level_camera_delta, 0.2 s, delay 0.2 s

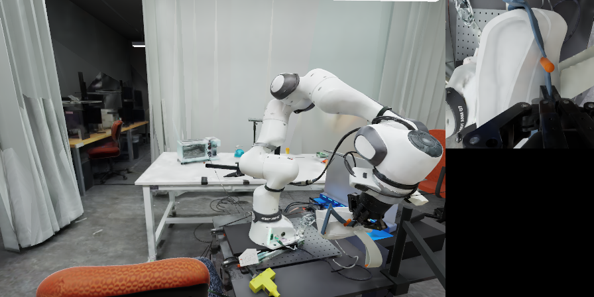R 426 389 623, -3 87 49, 31 48 -82, 4. Camera 665, 0 22 97, 100 0 0

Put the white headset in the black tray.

R535400570483466492496
